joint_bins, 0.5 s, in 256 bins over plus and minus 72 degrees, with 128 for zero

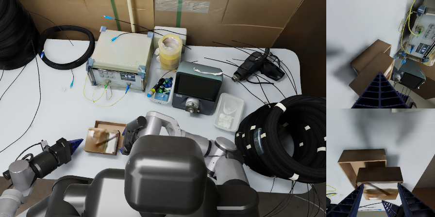R joints -51 -10 55 -99 -44 78 81, 262 168 117, 3 42 -91, -100 6 0, 64. L joints 33 57 1 -96 142 36 89, 266 360 93, 70 -46 -55, 60 -3 80, 0. Camera 9 -24 1224, 35 2 -93, 6 -100 0

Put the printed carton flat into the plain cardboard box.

123 125 132 128 124 124 133 157 127 129 127 128 128 128 127 0
